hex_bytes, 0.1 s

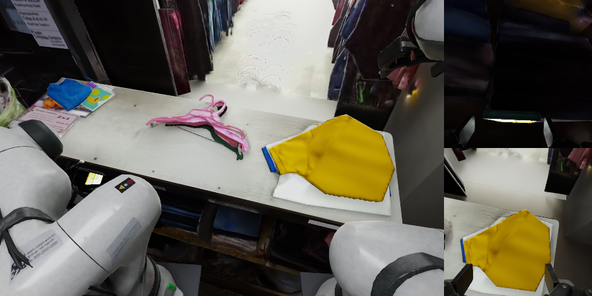R 353 311 438, 7 87 49, 100 -3 -8, 90. L -634 986 618, 0 52 85, -100 0 1, 89. Camera 1259, -3 77 64, 100 4 0

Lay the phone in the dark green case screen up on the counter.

8008008008008008000007E1801830800800800000
